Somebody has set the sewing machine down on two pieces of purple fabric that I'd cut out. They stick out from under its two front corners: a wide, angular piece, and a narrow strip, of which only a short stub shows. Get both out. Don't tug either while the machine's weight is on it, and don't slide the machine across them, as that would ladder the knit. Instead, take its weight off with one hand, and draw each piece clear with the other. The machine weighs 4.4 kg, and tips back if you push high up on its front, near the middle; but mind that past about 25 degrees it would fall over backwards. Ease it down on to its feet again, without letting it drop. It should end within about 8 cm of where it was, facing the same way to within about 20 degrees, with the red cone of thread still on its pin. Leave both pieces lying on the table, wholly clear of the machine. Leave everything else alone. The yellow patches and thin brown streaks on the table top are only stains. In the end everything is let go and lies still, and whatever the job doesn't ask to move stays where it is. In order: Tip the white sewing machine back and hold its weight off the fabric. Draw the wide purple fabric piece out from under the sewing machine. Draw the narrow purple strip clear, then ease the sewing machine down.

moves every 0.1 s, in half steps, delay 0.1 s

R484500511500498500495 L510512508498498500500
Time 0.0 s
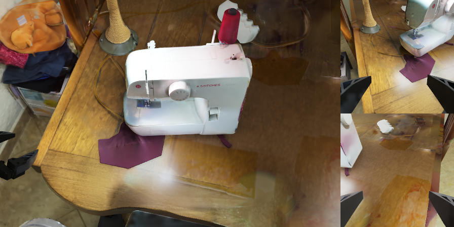C560 R620688317488560579599501515089e598672199 L413686336548559565583496444090e405687230

R470500524498494500495 L517524515496496503500
R436500548498488498485 L542546528493492504490
R415500564497486496488 L561562539489488504490e508508500
R396500572495482497480e551466549 L584568540489486504486e479472486
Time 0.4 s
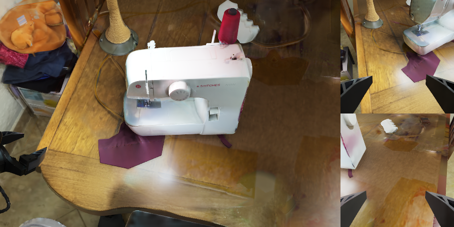C560 R610688326484561578598501519074e603671204 L419695342541564566587495451081e405687230

R393500575495482497486e561448559 L593574534487486507491
R391506573493480495479 L605582525481486508487
R389504574495480497486 L619590525477484509491e414436558
R391504573495480497479 L637596519473482510487e425470603
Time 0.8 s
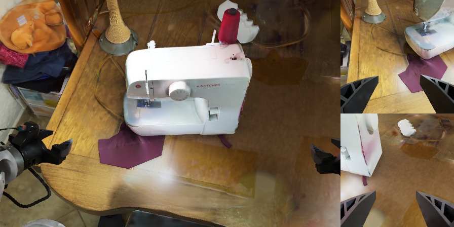C560 R589688341476563574595501531048e613657219 L433703350533567566591495459065e398681232

R394508569493480495485e551316610 L650600516472480512491e450510643
R399512564492482491479e521264632 L662600512470478514487e479546676
R396520562490482490486 L671600508469478517491e511568704
R399524557490482490480 L680600502468478521486e547584721
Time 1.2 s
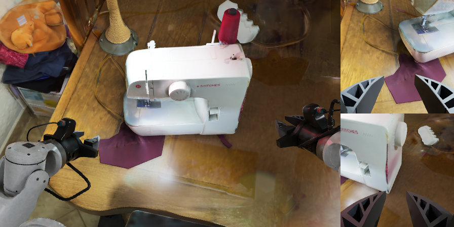C560 R566688356467565569591501542021e617628242 L451714355527572564595492469050e395684248

R392518561494482493487 L683598497466478523491e589594725
R386516560495482495485 L687594494467478527491e628596715
R383516557495482495492 L689586494471482526495e595512773
R388514552495482495500 L679576498478490523500e587482746
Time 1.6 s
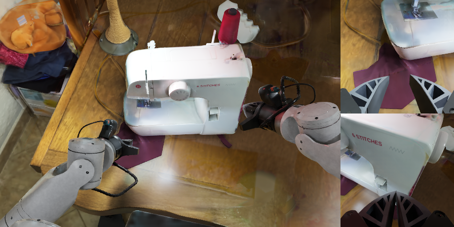C560 R544691368462569562585500552000e607612267 L476728356517582554598491484037e404693273

R393516544495484497500 L638574508487494525500e588478692
R419512531498488498500e458508564 L583562518496496519500e569484619
R442510518498492498500e474512540 L545532521504502507500
R475506509 L511512512
